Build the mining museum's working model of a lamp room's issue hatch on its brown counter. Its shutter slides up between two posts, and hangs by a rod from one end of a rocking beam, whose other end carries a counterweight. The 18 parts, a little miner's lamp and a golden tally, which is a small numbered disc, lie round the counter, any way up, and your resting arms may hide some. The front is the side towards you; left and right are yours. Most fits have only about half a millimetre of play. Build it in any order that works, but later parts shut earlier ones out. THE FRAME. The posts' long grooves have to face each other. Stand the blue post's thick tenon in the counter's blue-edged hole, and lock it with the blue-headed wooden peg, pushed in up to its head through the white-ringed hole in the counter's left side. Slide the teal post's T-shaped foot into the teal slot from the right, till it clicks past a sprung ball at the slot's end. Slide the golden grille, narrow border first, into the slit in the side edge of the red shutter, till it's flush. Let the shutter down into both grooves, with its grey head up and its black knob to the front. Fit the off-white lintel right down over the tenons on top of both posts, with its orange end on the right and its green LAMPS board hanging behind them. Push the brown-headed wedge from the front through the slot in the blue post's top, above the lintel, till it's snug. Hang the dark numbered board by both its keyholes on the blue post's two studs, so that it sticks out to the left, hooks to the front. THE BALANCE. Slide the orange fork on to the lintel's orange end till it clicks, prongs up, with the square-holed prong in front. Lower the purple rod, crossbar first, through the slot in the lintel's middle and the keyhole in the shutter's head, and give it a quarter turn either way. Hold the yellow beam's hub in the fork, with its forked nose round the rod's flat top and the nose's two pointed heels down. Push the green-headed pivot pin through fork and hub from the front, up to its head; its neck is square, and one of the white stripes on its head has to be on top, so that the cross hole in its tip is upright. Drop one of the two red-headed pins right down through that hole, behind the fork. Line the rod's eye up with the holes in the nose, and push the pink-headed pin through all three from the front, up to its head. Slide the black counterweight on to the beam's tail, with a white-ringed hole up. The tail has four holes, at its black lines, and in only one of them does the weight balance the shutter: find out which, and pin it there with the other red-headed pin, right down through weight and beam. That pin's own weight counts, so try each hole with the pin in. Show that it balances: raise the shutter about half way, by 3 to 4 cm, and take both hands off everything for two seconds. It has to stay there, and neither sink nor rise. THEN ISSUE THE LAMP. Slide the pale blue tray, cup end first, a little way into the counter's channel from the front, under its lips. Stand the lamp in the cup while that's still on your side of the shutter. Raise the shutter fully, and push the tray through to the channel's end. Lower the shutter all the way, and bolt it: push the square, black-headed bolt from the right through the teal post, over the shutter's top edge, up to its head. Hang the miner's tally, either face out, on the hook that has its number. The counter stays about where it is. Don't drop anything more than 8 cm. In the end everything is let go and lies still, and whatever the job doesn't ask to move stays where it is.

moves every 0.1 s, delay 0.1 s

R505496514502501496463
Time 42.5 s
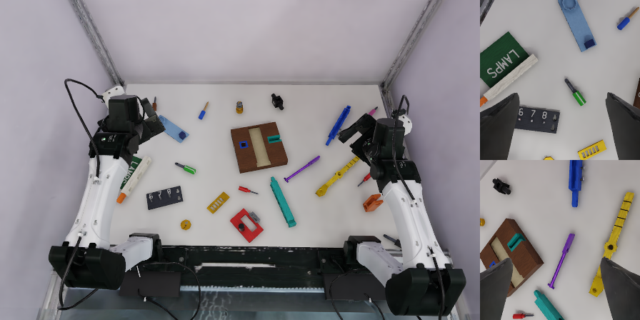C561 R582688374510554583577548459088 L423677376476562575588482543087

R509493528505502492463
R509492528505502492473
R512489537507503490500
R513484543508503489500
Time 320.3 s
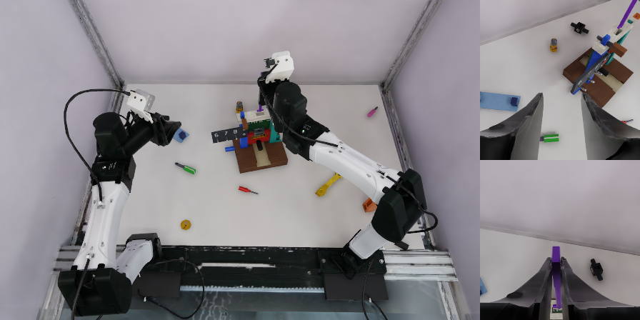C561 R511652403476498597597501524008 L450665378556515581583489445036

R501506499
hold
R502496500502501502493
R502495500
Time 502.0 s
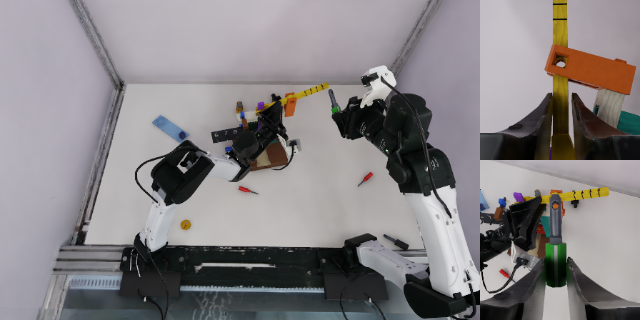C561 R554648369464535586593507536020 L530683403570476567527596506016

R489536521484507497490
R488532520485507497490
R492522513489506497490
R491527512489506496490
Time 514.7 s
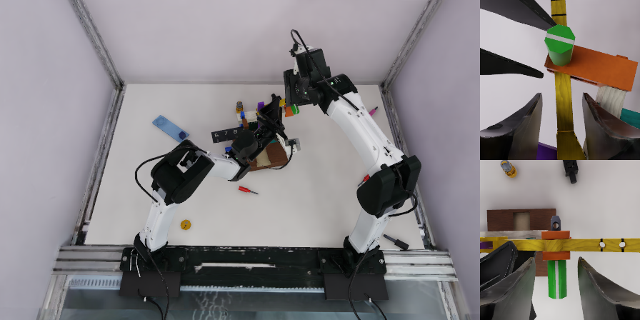C561 R536676406482567573598503521042 L529683404570476568527596506038

R502514489493499498500
R501512491494499498500
R501510493495499499500
R500508496497499499500
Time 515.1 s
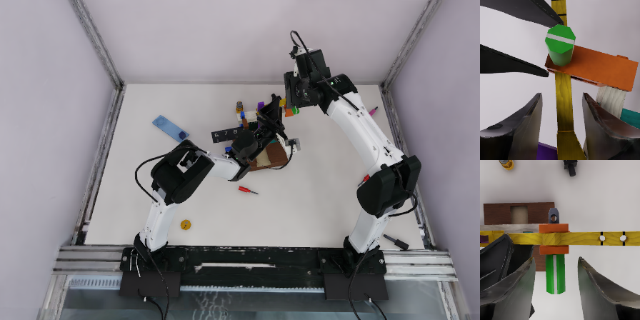C561 R537678404483569570598502521042 L529683404570476568527596506038

R499506498
R499505499
R499503500
hold
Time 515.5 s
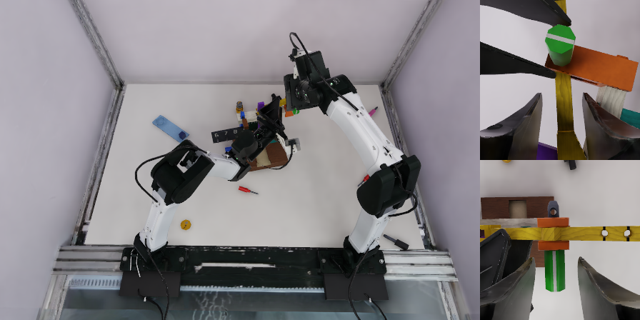C561 R537680403484571568598502521042 L529683404570476568527596506038

hold
R499499502
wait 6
R500499501 L498501492500498500500
R500500500499500500500 L497502485
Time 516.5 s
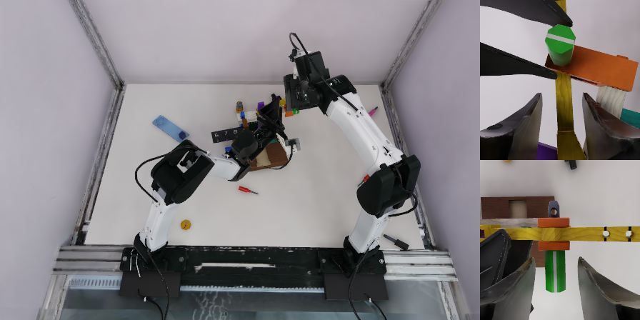C561 R537680403483571568598502521042 L529683404570476568527596506038

L497502470498499503500
L497498459497500505500
R500498498 L496491466497500504500
R501496498 L488469476
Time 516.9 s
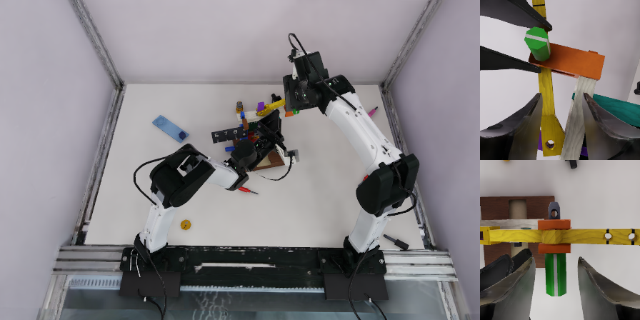C561 R537681404484572568598502521042 L529689396572482567523597501038

R501496498 L480454485501498499500
R501496498 L472450487500498499500
R500495499 L468451485497500498500
R500495499 L465457485494501497500
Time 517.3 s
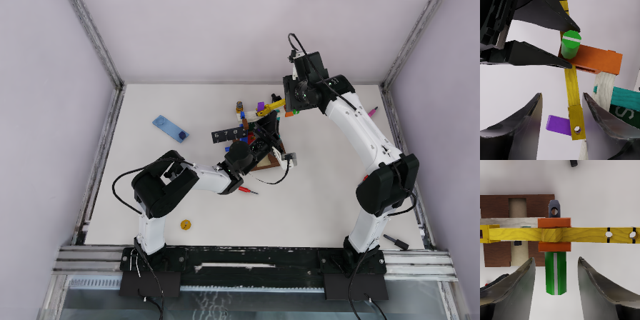C561 R537681403484572567598502522042 L525679389572481567524597501038

R500497500 L467469486491502498500
L463478493487503497500
L461485498485503495500
L457489502482503494500
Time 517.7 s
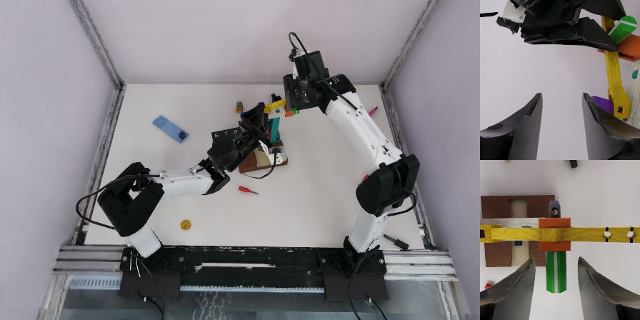C561 R537680403483572567598502522042 L513665386571481568530595495038

L470496501485503496500
L471500501483503494500
L469504501480504493500
L472506501482503493500
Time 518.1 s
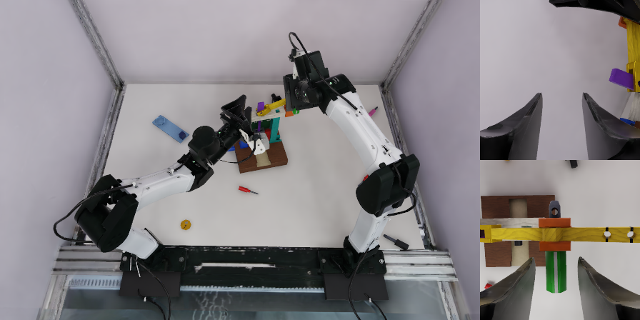C561 R537680403483572567598502522042 L502662388570486570536592482038

L465503501480502491500
L464504499478502489500
R503496492498500498500 L463509498475503487500
R506492484496500497500 L461509497473502485500
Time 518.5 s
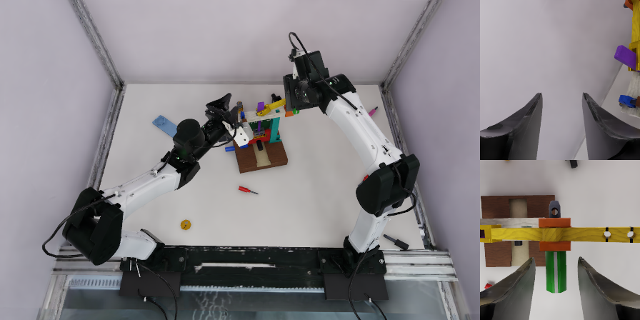C561 R537680403483572567598502522042 L492661390567490573545585470038

R500480479498496497500 L463511495473502485500
R493467478501494497500 L468513492472503485500
R491469482503494498500 L480510491479503488500
R481479479502490496500 L483507489480503488500
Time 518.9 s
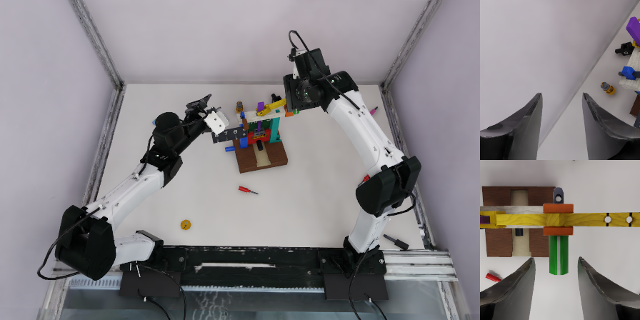C561 R535674399482573566597501526042 L477664392564499577558567453038

R476495477499487494500 L484504488482502488500
R475501478498487493500 L483501488483502488500
R470502477499484492500 L479497488484500487500
R469506478499484492500 L479496487484500486500
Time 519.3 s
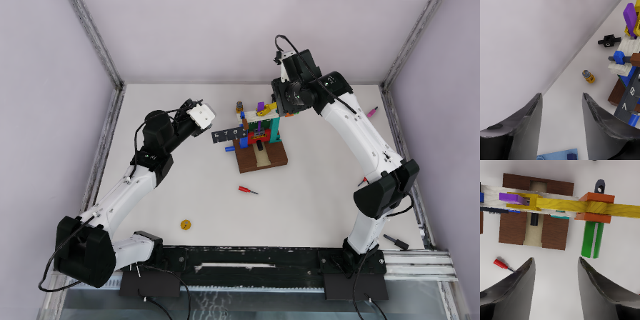C561 R527673393477574563593498537042 L472667390563504577564554445038

R472509481499485492500 L483495487485500487500
R470514480498484491500 L482494485485500486500
R469518480497484490500 L483493483484500485500
R474519483497486491500 L485491484486500487500
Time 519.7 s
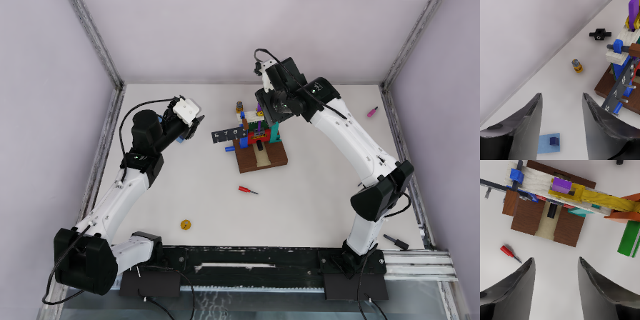C561 R517674385471576558585494552042 L465669388561509578571537440038

R473523482496484490500 L485490483486499486500
R475526482496484490500 L486490481485500485500
R478526484496486491500 L487491482487500486500
R478532483494485490500 L486491481486499485500
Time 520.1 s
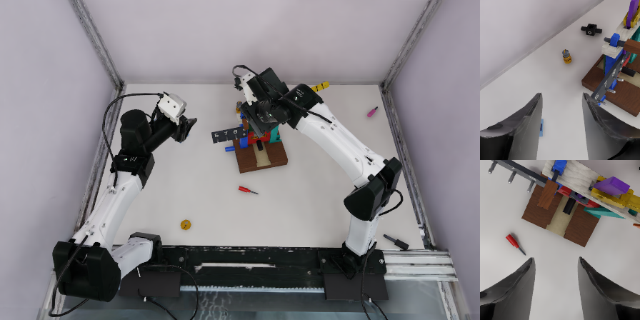C561 R507680379468580550574489566042 L458669385559513580578516439038

R478538482493484489500 L489490479486499485500
R482538484492486489500 L491490480488499486500
R484544483491485488500 L488486481491498487500
R487548482490485488500 L487484482493498489500
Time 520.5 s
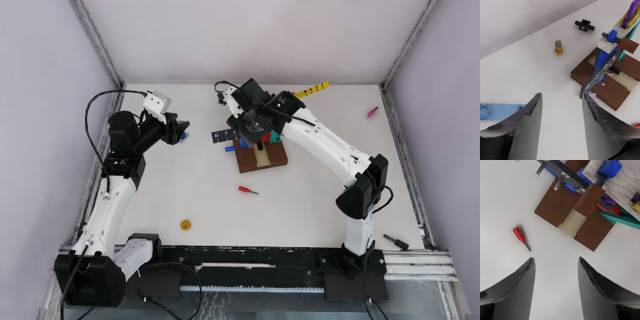C561 R501686374467584543565487575042 L454669382558515580581501442038

R490545483491486489500 L487484485494497491500
R492551482489486488500 L493485488496499494500
R492553482489486488500 L499487490498501496500
R493553483489487489500 L502490492499502497500
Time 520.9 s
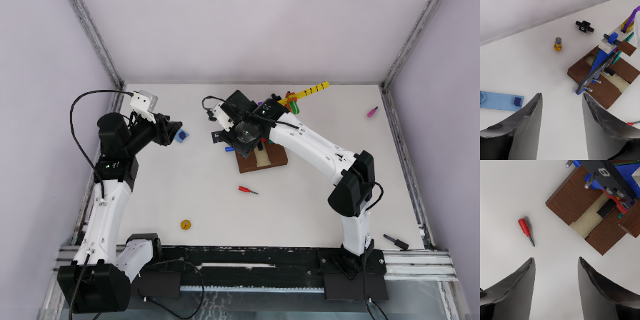C561 R498697370470589533554488583042 L450667380555515582584491446038

R496556481488487488500 L502490493
R497555481488487489500 L502489493
R498552482488488490500 L501490493
R500550482489489490500 L501490494
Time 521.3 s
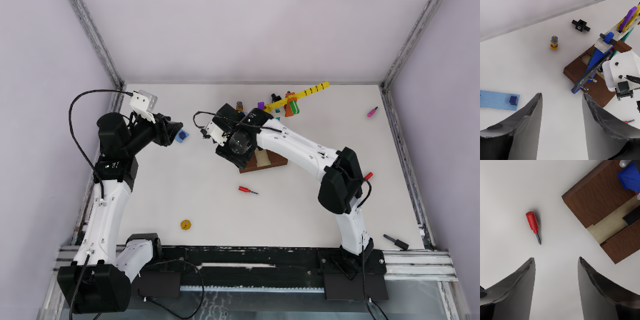C561 R496710366476595520543492590042 L450667379556516581583488445038

R501544482490490491500 L500492496
R502539483491491492500 L500496499
R502533485492493493500
R503529487493494494500 L500502501
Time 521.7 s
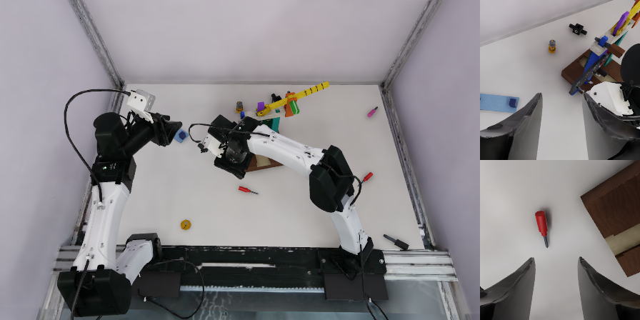C561 R496720362481598511535496594042 L450664377557514581582489444038

R505526488494495494500 L500502501
R506524489494496494500 L500502501
R505523489494496495500 L499502501
R505523489494497495500 L499502501
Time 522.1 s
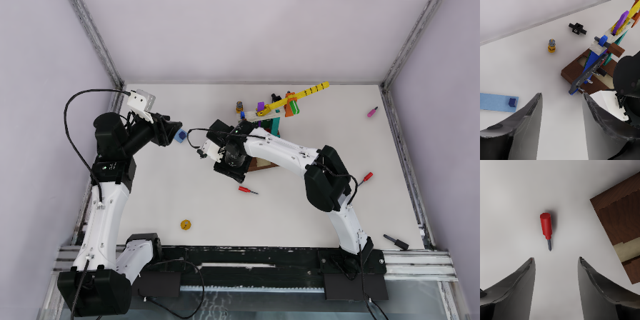C561 R496724360483598508532498595042 L450664377557514581582489444038

R506523489494497494500 L500502501
R506523488494497494500
R506520489495497495500 L500501501
R506517490495498495500 L499501501
